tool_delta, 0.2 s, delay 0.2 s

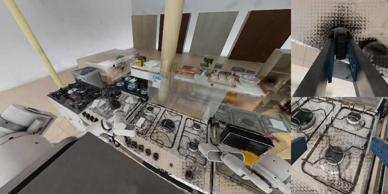R 371 603 328, 6 64 76, 100 0 -8, 94. L -147 731 417, 3 100 6, 99 -2 -15, 16. Base. Head 28 38. Camera 770, 0 60 80, 100 0 0

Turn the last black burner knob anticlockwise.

R500500500 L502501497500501554514 B500500500 E500500
